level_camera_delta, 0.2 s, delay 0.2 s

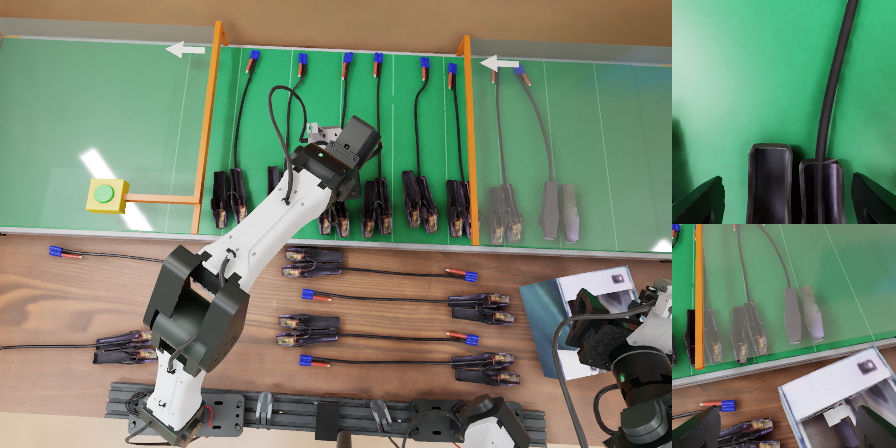R 374 577 39, 18 64 74, 97 0 -24, 67. L -3 785 281, -4 95 32, 99 0 11, 63. Camera 858, 2 97 25, 100 -2 0

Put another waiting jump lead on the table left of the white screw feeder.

R500500500500500500499 L502513500500500500501
